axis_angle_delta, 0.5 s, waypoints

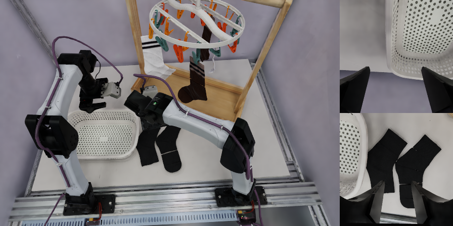R 271 30 163, 51 8 -86, 17 -99 1, 45. L 385 296 175, 5 -4 -100, -100 -2 -5, 85. Camera -126 -29 888, 52 -1 -85, -5 -100 -2

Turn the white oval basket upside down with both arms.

right position: 0.1 0.2 -0.1; rotation: 0.81 -0.58 0.11 0.4; gripper: 4.6
left position: 1.9 5.9 -4.8; rotation: 0.89 0.42 -0.17 19.5; gripper: 8.6
